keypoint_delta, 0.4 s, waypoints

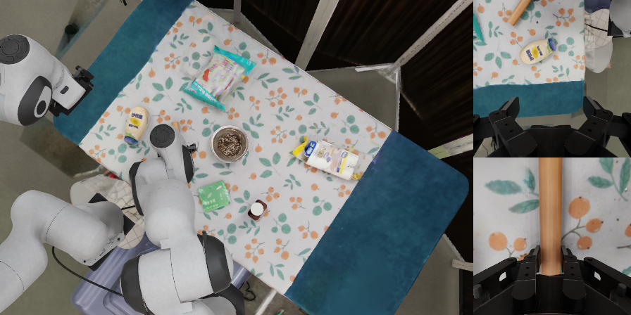R -199 1343 210, 0 100 0, -98 0 -20, 25. L -444 1049 322, 0 100 0, -64 0 -77, 85. Camera 1367, 0 99 15, 100 0 0

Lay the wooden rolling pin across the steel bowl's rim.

R513426501475501495523501505 L500500500
